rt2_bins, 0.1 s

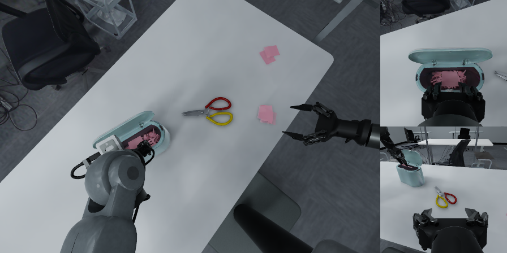R 305 -318 174, 79 25 -56, 30 -95 -1, 89. L 612 68 145, 33 -10 -94, -30 -95 0, 49. Camera 444 -1 755, 14 -16 -98, -75 -66 0

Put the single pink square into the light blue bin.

0 128 128 128 128 128 128 0 128 128 123 129 129 128 136
